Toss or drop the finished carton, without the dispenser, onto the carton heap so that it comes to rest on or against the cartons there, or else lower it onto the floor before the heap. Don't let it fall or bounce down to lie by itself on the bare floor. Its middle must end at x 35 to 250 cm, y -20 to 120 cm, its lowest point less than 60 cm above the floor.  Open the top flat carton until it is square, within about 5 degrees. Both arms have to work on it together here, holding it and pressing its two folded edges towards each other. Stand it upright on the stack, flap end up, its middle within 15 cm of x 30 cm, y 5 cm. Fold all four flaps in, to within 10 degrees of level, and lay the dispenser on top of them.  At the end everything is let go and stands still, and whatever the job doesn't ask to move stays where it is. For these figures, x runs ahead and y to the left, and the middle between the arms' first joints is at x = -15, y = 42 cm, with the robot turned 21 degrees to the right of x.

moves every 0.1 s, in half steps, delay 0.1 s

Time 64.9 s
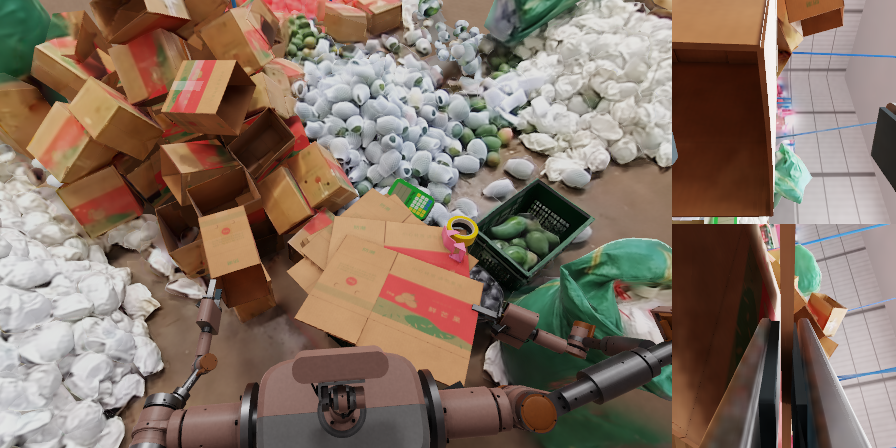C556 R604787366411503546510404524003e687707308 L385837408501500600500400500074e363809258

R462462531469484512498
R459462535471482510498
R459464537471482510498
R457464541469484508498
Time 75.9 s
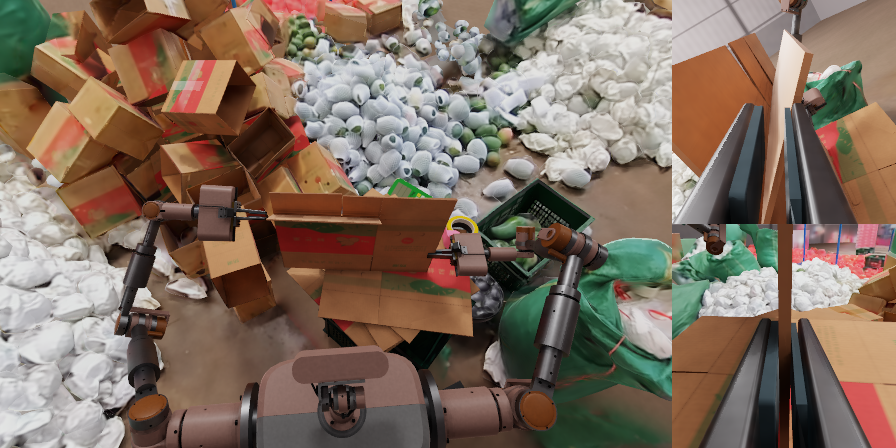C556 R572770405400504503503501600003e644696362 L453709396600501496496552415007e355761341

L494498500
L496498502496500500515
L496498502496500500515
L496498502496500500505
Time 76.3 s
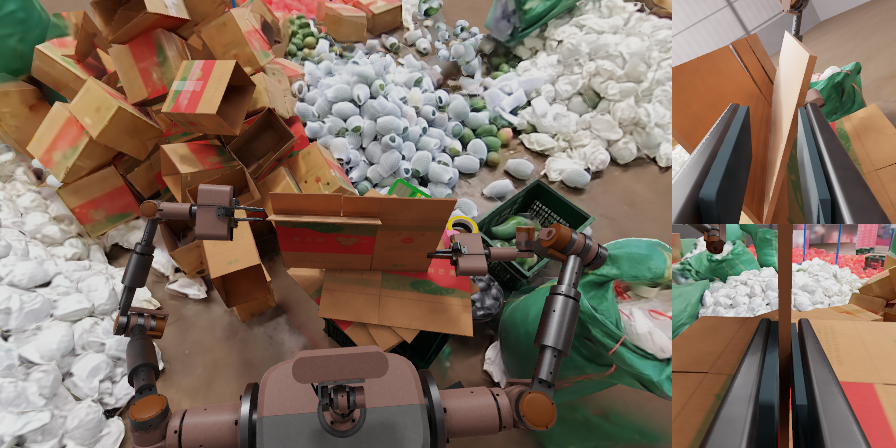C556 R572770405400504503503501600003e644696362 L451708397600501496496551414019e354761341

L496498500
L494496500496500500500
L494498502
L496498502496500500500
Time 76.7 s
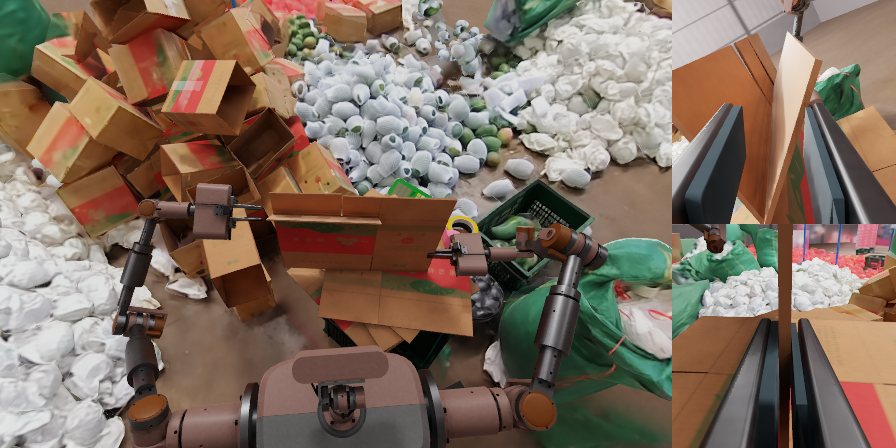C556 R572770405400504503503501600003e644696362 L450708397600501496496549413022e354760341

L496498500
L496498500498500500500
L496498502496500500500
L496498502
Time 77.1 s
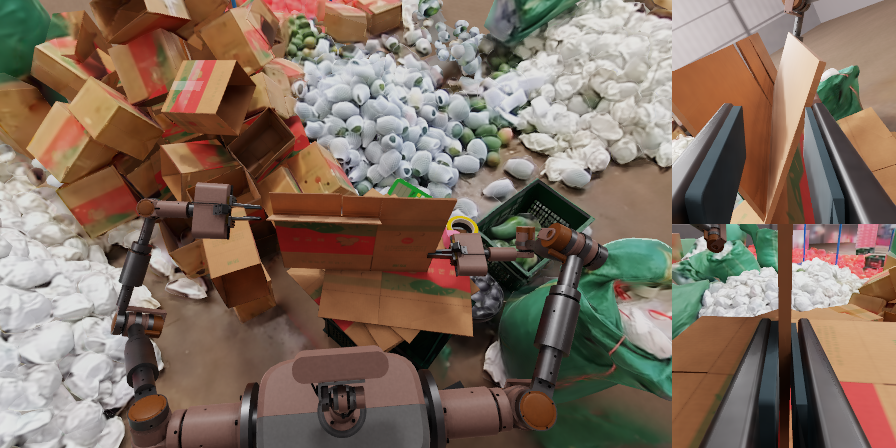C556 R572770405400504503503501600003e644696362 L450707397600501496496546412022e354759341

hold
hold
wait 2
R500500500500500500508
hold
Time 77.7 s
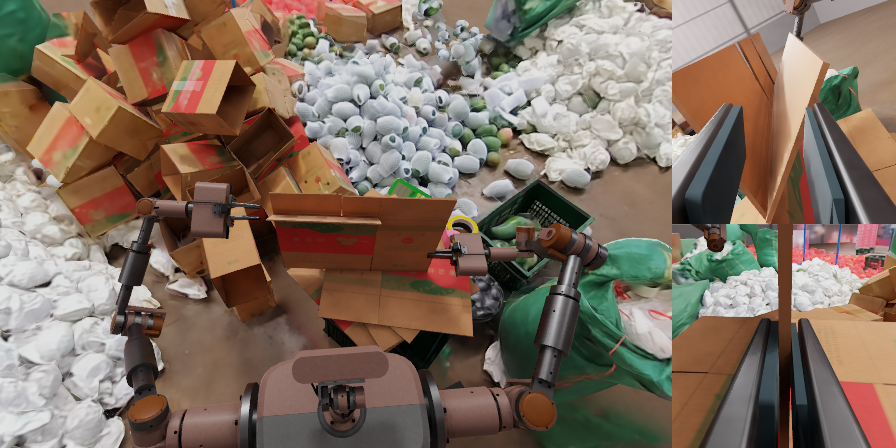C556 R572770405400504503503501600003e644696362 L449707397600501496496546411022e353759341

hold
hold
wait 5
L506506494516500499500
L511512487530500498500
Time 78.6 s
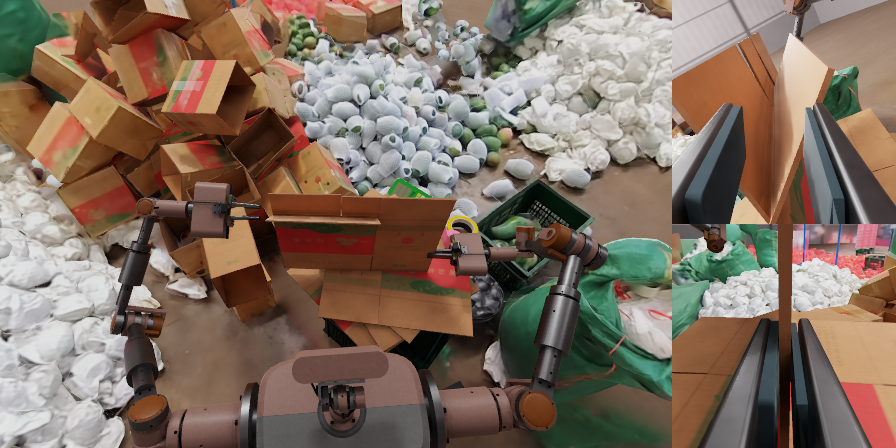C556 R572770405400504503503501600004e644696362 L449707397600501496496548412022e354760341

L515514485534500499500
L515514485534500499500
L517510491524500498500
L522506494514500499500
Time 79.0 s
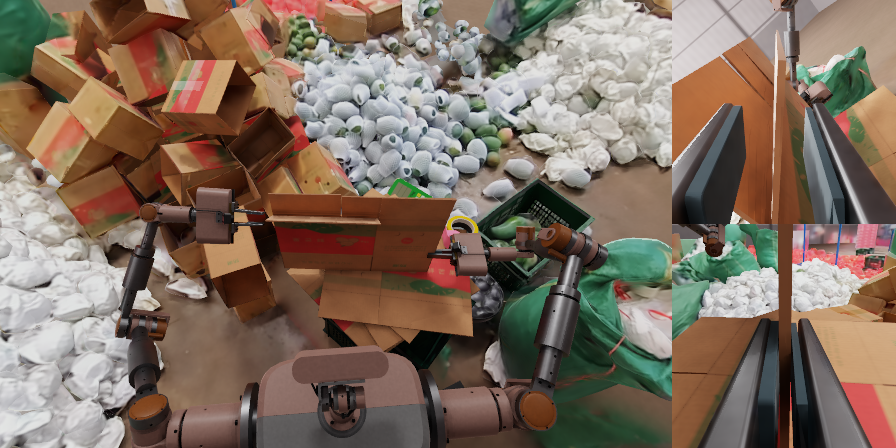C556 R572770405400504503503501600004e644696362 L452710394600502495496567425022e355763340

L524502496506500500500
L524500498
L526500498500500500496
L526500498
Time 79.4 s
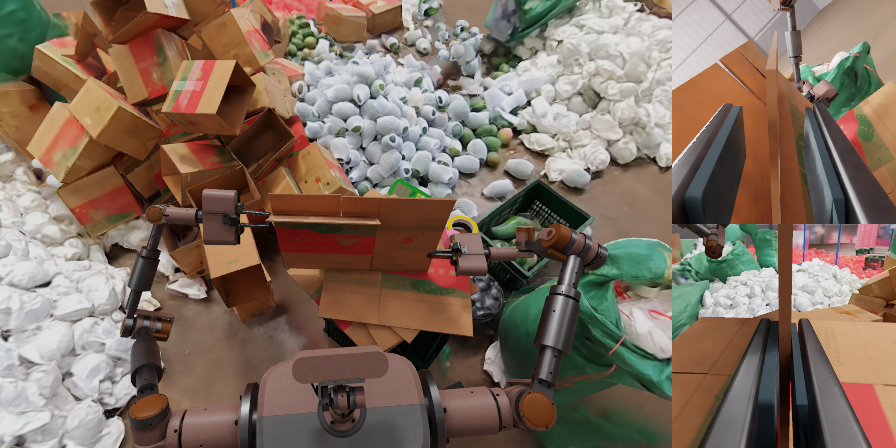C556 R572770405400504503503501600004e644696362 L455710394600501496496570429022e357765341

L526500498
L526500498
L516500499500500500481
L508500499498500500481
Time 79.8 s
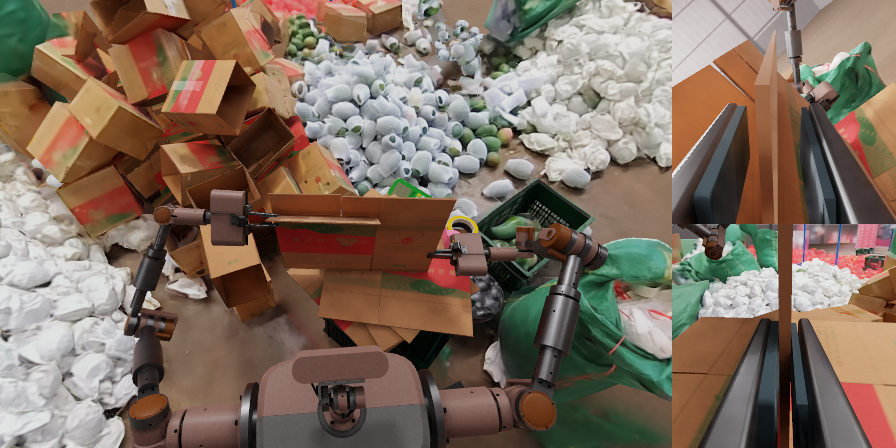C556 R572770405400504503503501600004e644696362 L461711394600501496496570428019e359765342

hold
hold
R498494500500496500500 L500490498484504499500
R498488498500492500500 L498480496468506500498
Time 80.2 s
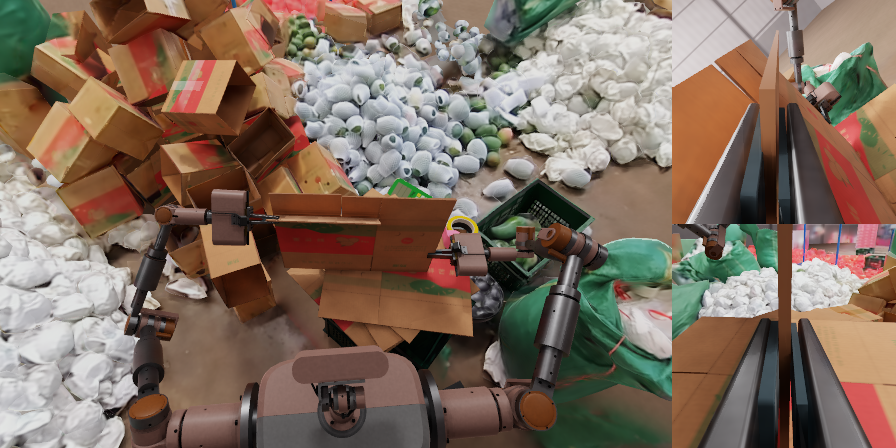C556 R572770404400504503503501600004e644696362 L461710394600501496497568426003e360765343

R500484498500492500500 L502480494464508503498
R500484500500492502500 L503482490466510503498
R498490500498490502500 L507490481480510502498
R496494500498490500508 L510496473492510501498
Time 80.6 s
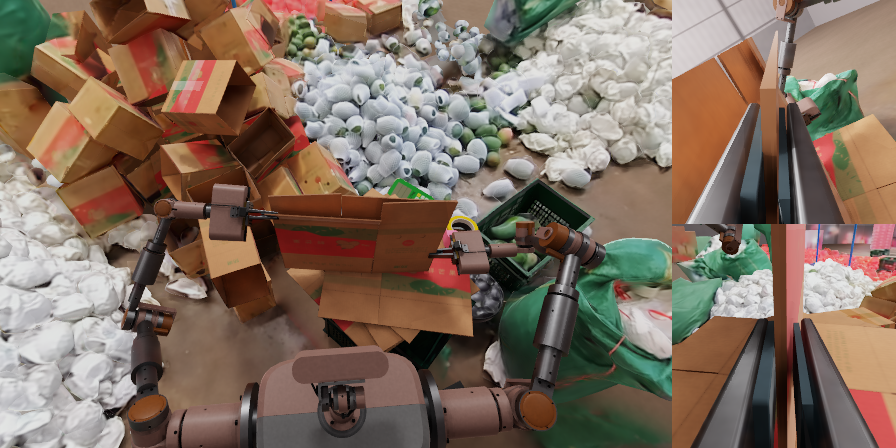C556 R572768403400504496496500600006e642696363 L461706394600500492493549413003e359761345

R498498500498492500500 L514500471498512500498
R498498500496492500500 L516500471498512500498
R496496500496492502508 L518502473498510500498
R496496500496492502500 L518502473498510500498
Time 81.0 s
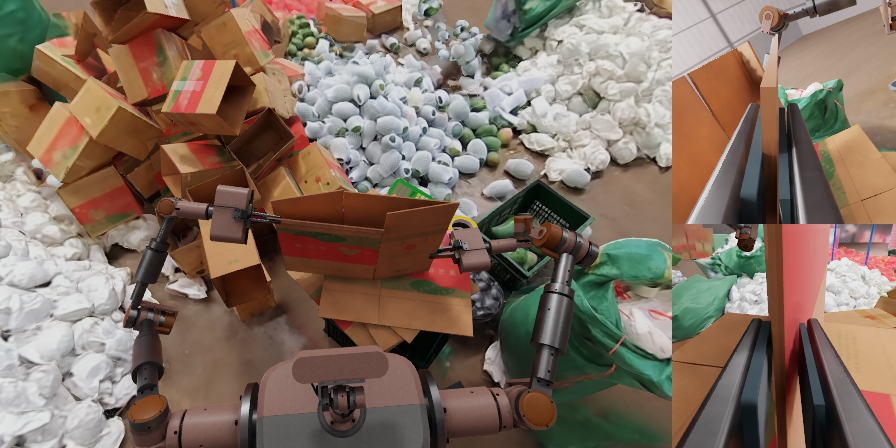C556 R573769403401505490490499599010e640698365 L464705390599500486488548413003e361760346

R496496500498492502508 L522502472500510502498
R496496500498492500500 L522504476500510502498
R496494500498494500508 L522502478500508500498
R496494500498494502500 L523504482498508500498
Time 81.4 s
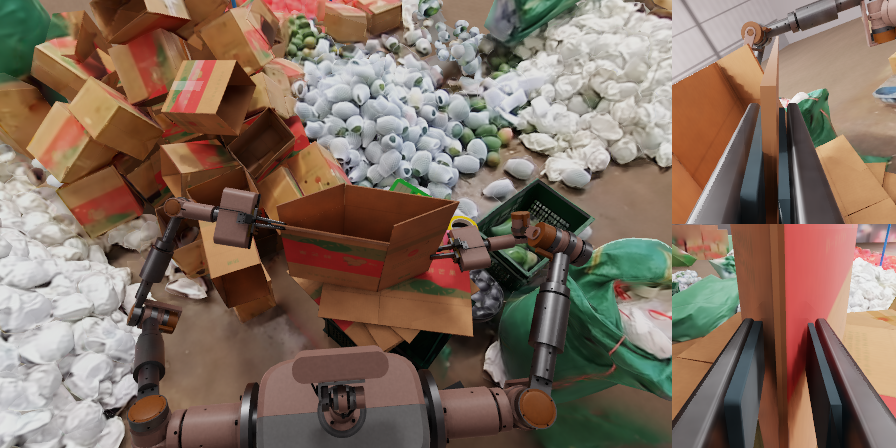C556 R573769403401505484484500599016e639700366 L467705384598500479482548414003e363760347

R496496500498492502508 L525504484500508500498
R496496500500492502500 L525504486500506502498
R496496500500494502508 L527502486500506502498
R498496500500494502500 L527502488500506500498
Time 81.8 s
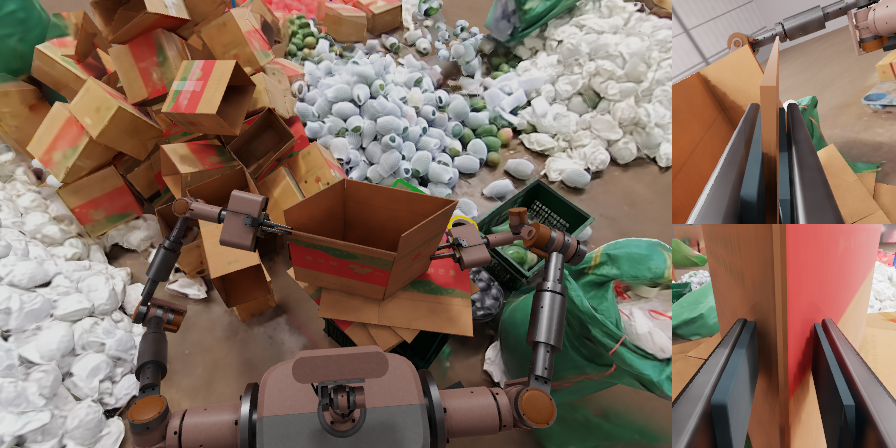C556 R573769403402505480480500598021e637701368 L472705381597499474477547415003e366761349

R498496500498494500514 L527504490500506500498
R498498500498494500500 L525504492500506500498
R498500498500494500495 L526502494500506500498
R500502500500494500495 L525502492500506500498
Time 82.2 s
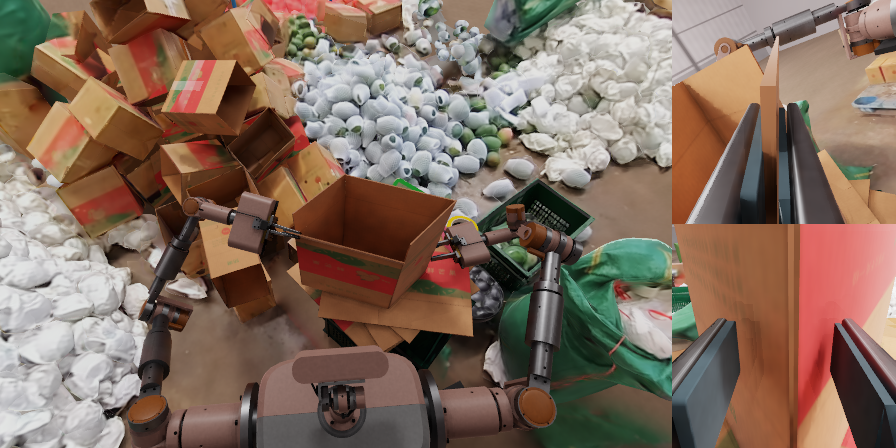C556 R572767403403504476476501597035e636702369 L476706379596500470474547415003e370761350

R502504500500494500500 L526504494502506500498
R502506498500494500500 L526506494
R500504498 L516504497
R500506498500496500500 L516506499500502500498e523508506
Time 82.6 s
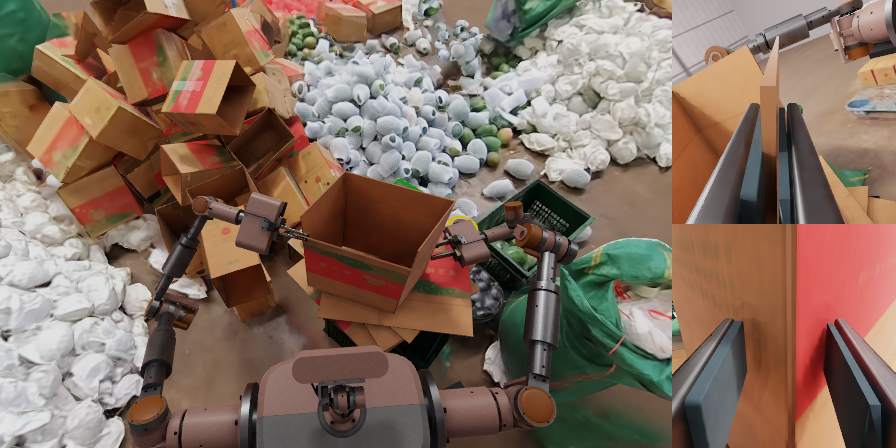C556 R572767403404504472472500596030e634704370 L481707377594500466470547417003e374761352

R502506500 L518506499500504500498e527506508
R500506500500496500500 L518506499
L516506499500502502498
R500504498 L514506499500504502498
